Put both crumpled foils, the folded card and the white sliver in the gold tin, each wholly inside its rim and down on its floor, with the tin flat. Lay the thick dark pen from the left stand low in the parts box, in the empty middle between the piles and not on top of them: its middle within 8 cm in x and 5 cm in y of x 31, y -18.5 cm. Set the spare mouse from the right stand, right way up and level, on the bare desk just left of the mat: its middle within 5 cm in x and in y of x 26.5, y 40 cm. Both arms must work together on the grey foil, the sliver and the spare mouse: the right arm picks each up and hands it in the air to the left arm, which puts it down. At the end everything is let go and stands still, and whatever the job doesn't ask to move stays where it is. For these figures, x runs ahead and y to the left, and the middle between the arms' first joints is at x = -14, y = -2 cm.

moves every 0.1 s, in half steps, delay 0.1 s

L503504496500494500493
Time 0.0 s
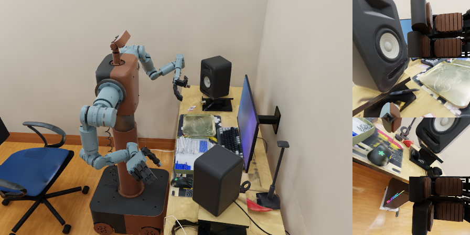C534 R474784540576564491512499599145e398778555 L525778747595532491491500400147e461767783

L507506495498488500493
L516514484496474500485
L525522475494462501487e444536473
L528528466492454499480e434542456
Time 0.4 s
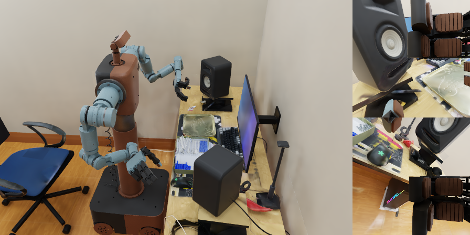C534 R474784540576564491512499599145e398778555 L529779744595531505506498400126e457771778

L528532464492450501483
L530530464492450501479
L530528464492450499484
L530530462492450499478
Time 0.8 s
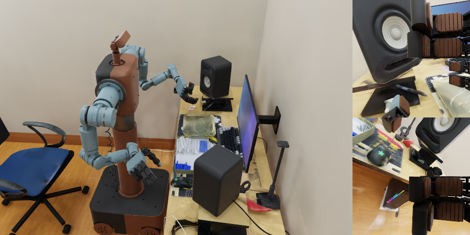C534 R474784540576564491512499599145e398778555 L537785737587532538542492410090e445779763

L529532460490450501484
L532530462490450501480
L532530462490450501485
L531532470492460501484
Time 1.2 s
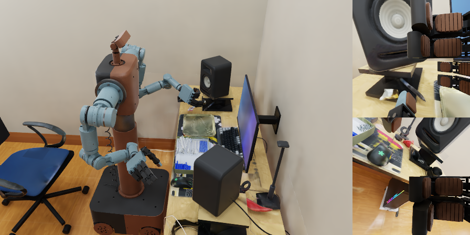C534 R474784540576564491512499599145e398778555 L544792729567535566573487433055e435780738

L531536476492468501489
L535546490494480501492
L536552498496490502500
L531542506
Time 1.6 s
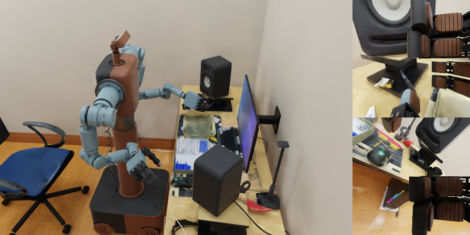C534 R474784540576564491512499599145e398778555 L551801725552538577585486449037e433776723

L523530505
L511516507
L500506504
L499502504
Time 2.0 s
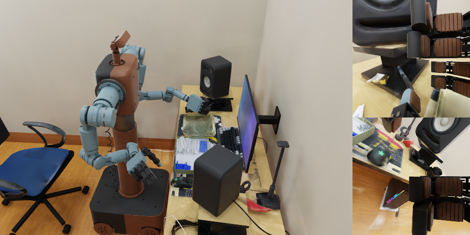C534 R474784540576564491512499599145e398778555 L555806726551539577586486451036e437776723

L499502504
L499502504
L499502504
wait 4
L503506508500504498500
L506514517498506498500
L509522525498508498500
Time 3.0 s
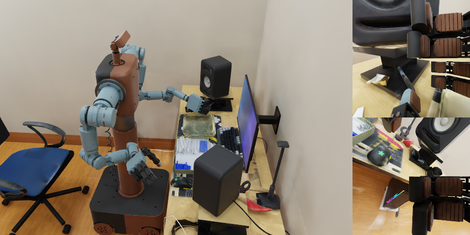C534 R474784540576564491512499599145e398778555 L555807727552539576585485449036e438777725

L512522529498512496500
L514522529498508498500
L515520526498504500500
L512514519
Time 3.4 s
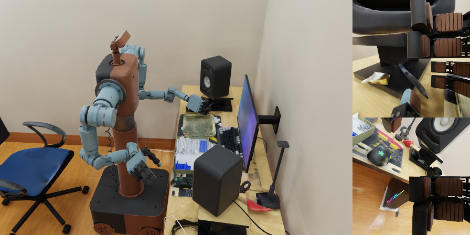C534 R474784540576564491512499599145e398778555 L558811733558539572581483444036e442779733

L512510517
L511508507500500500473
L508504501502500500473
hold
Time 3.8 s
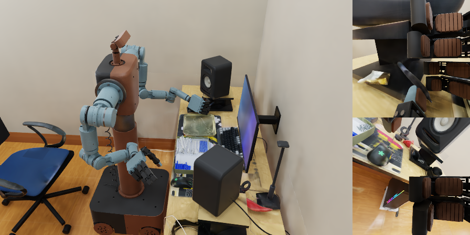C534 R474784540576564491512499599145e398778555 L560813735558539571581483444009e445779735

hold
hold
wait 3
L493500493498502500500
L484498486496502502500
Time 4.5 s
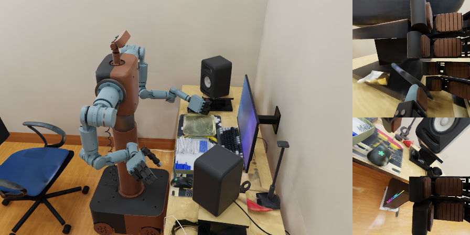C534 R474784540576564491512499599145e398778555 L560813735558539571581483444008e445779735

L480498484495504505500
L480500484495504505500
L487500492498502502522
L492502499500500500522
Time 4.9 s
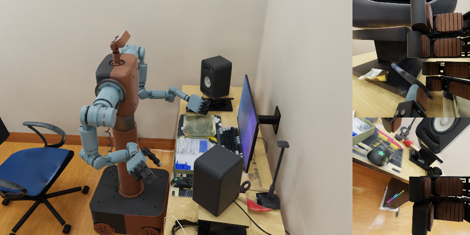C534 R474784540576564491512499599145e398778555 L557812732559543569580482443013e443779735

L496502502500500500510
hold
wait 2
L505500509504496498500
L510502519505494495500
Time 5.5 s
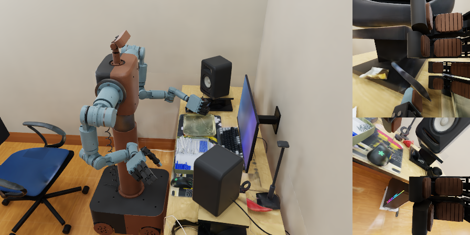C534 R474784540576564491512499599145e398778555 L557813732559542569580483442027e442779735

L511502521506494497500
L509502523506492497500
L508502513504496498478
L504502501500498500478
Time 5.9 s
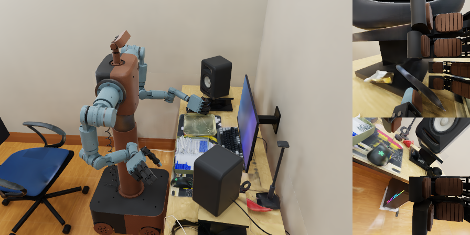C534 R474784540576564491512499599145e398778555 L558813736557538573582483445019e442779734

hold
hold
hold
hold
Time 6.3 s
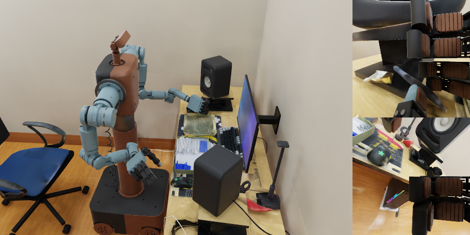C534 R474784540576564491512499599145e398778555 L559813736557538573582483446006e443779734

hold
hold
L497494494
L492486485
L478472470
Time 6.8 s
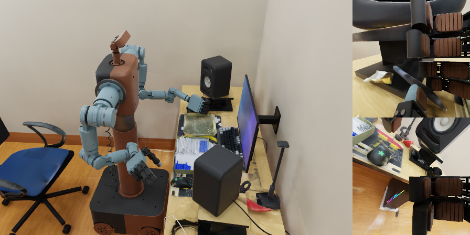C534 R474784540576564491512499599145e398778555 L559812735556538574582483446006e442779733

L465462460
L468466466
L475474475
L488486487
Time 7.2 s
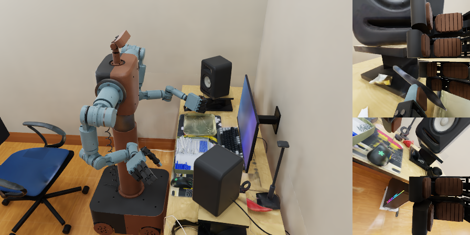C534 R474784540576564491512499599145e398778555 L553805728556538574582483446006e436778728

L498496496
hold
hold
L492496487498504500500
L487492475498506502500
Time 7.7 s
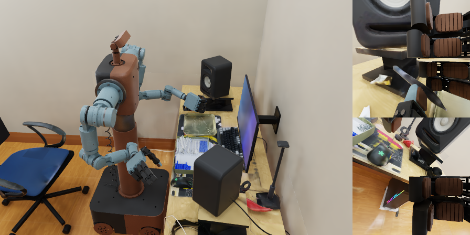C534 R474784540576564491512499599145e398778555 L552804727556538573582483446006e434778727

L475482447499510504500
L464472422499514506500
L459474400497518508500
L460480386495522509500
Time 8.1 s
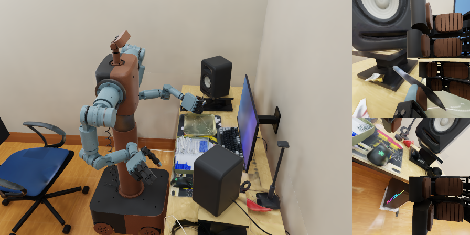C534 R474784540576564491512499599145e398778555 L546800714561542568578485439006e431776723

L461482378495526509500
L463484376495528511500
L464486373495528511500
L464484373493528511500
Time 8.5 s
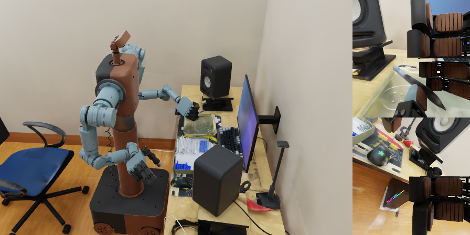C534 R474784540576564491512499599145e398778555 L536798688568549553566489426006e429773718

L462484374493528511500e515494492
L464484373495528511500e522496497
L464486373495528511500
L464482371493528511500
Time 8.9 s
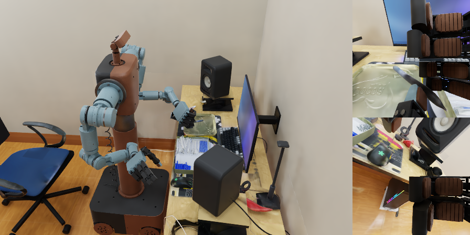C534 R474784540576564491512499599145e398778555 L528795661573558536550491414006e433771714

L462482372493528511500e540484483
L464484373495528511500e549486490
L469494381497524506500
L474498384497520506500
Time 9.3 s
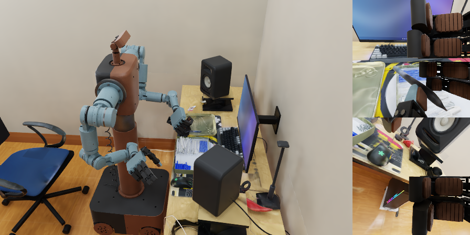C534 R474784540576564491512499599145e398778555 L520792633573565519532490406006e441767709

L479510396497512506500
L487516409496506502500e541476487
L487528415e543476491
L494536420
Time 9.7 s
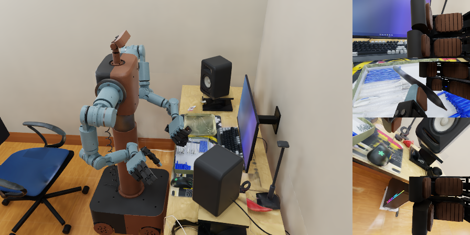C534 R474784540576564491512499599145e398778555 L516795612573568511525489404006e448760703

L494532438
Re500500500 L495516472e526482495
L498518480
L500526486
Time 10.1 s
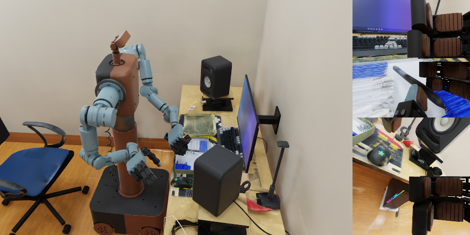C534 R474784540576564491512499599145e398778555 L515801601573568511525489404006e454754700

L495526493
L500514500
L500504500
hold
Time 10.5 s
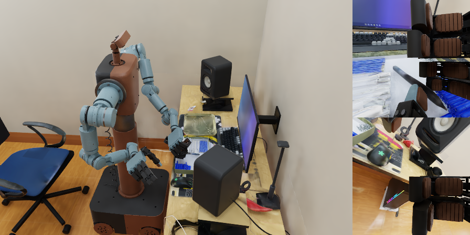C534 R474784540576564491512499599145e398778555 L515806600573568511524489404006e457752699

hold
hold
L506500501
L512502503500496500500
L516502502
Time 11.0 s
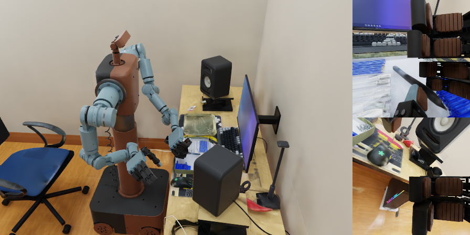C534 R474784540576564491512499599145e398778555 L516805600573568511525489404006e458751698

L514502500500496502500
L508502503500496500529
L500500502500498500529
L498500502500500500513e505506509
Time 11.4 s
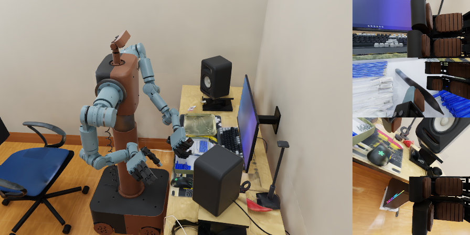C534 R474784540576564491512499599145e398778555 L519805601573567513528489405023e459750698

Le507502509
L499490510
L498474514
L497454529501502496505
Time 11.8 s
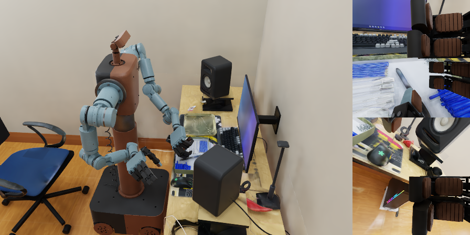C534 R474784540576564491512499599145e398778555 L518803602572568514528489405030e458753701

L491442541503504494505
L495442557509516479526
L498448569516528468525e540534580
L504456580521538459540e561522587
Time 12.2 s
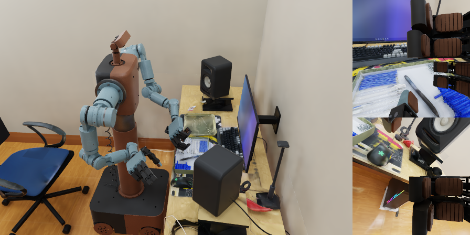C534 R474784540576564491512499599145e398778555 L516792611578562510519492402051e457762711

L506458584524546451538
L507464586528544450540
L507464588528544452535
L507466588533542454537
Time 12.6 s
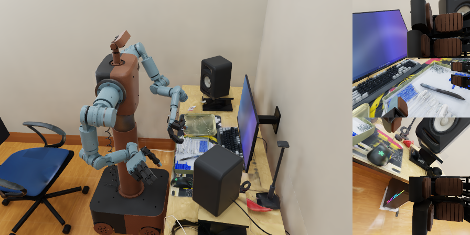C534 R474784540576564491512499599145e398778555 L516784629594532489485510402109e470763728

L507468590535540453523
L505470590537540453513
L505472590541538455506
L505476590543534454500
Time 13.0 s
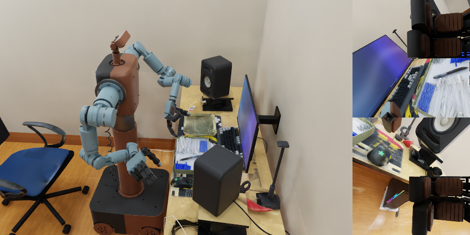C534 R474784540576564491512499599145e398778555 L516777648593505464465543417141e483756741

L505480590543532454500
L505486590547532454500
L505490592549530456500e526458527
L504494594549526456500e517468524
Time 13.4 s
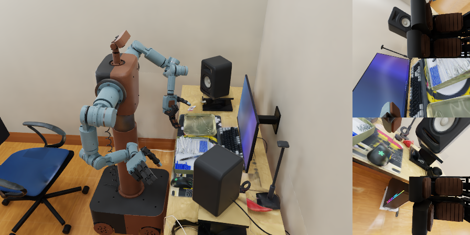C534 R474784540576564491512499599145e398778555 L516774668580492440468579447142e492746749

L502500597549522454500
L502504597551520455500
L502508597551520455500
L500516601551518453500
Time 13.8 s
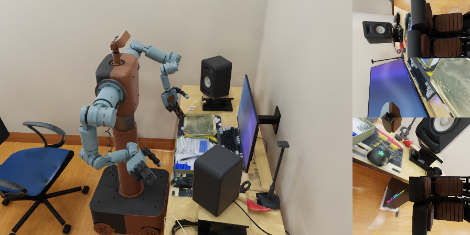C534 R474784540576564491512499599145e398778555 L517775689566493425493599485142e495739755

L499522607555516453500
L501528603551514457500
L502530597547510460500
L508540584537508469500
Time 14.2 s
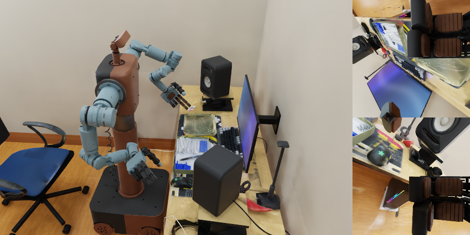C534 R474784540576564491512499599145e398778555 L518779711557503418528593522143e495738760

L515552571528508478500
L518544550515502488500
L515532526
L507516511
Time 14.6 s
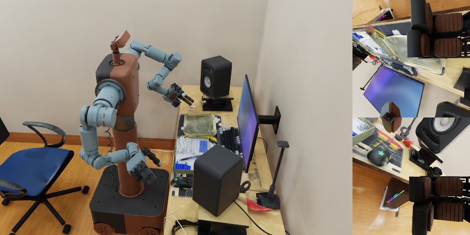C534 R474784540576564491512499599145e398778555 L521788724554508416541584535143e493739765

L501504506
hold
hold
L504508503
L509516507
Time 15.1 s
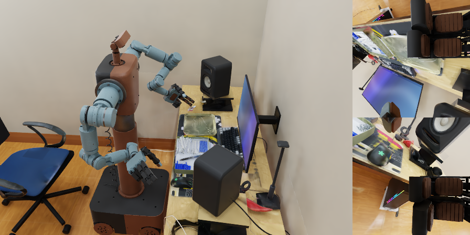C534 R474784540576564491512499599145e398778555 L522789725554508417541584535143e493739767

L512526515
L514536518
L510530513
L503520506
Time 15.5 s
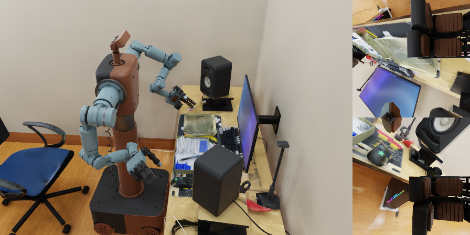C534 R474784540576564491512499599145e398778555 L524795727555508417542584535143e492740770

L500510502
L498504500
hold
hold
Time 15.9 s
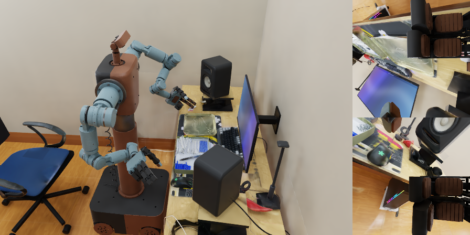C534 R474784540576564491512499599145e398778555 L525796729556507417542583536140e491741770

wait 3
L486502500
L474500501
L466500502
L462500503
L460502503
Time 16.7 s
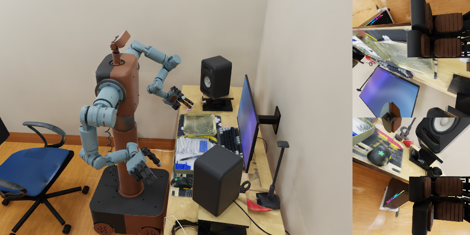C534 R474784540576564491512499599145e398778555 L520796729555508417542583536140e490743769

L460502503
L460500503
L460500503
L464502502
